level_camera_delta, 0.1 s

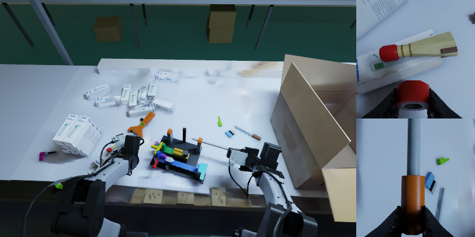R 269 755 402, -27 61 74, 23 -71 67, 20. L -287 790 420, -53 66 53, 80 19 56, 27. Camera 872, -1 78 62, 100 1 0

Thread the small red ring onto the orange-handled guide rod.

R500500500500500500480 L523511506524502506473
